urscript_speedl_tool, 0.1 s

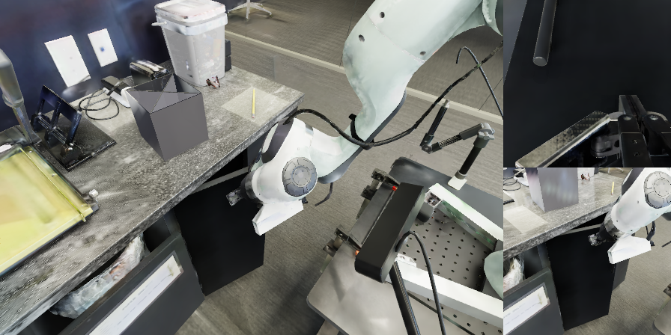R -33 622 498, -34 78 52, -82 1 -57, 0. Camera 909, 0 72 69, 100 0 0

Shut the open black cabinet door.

speedl(in_tool([-0.042, -0.004, 0.054, -0.05, -0.14, -0.08]), a=5)
rq_move(255)
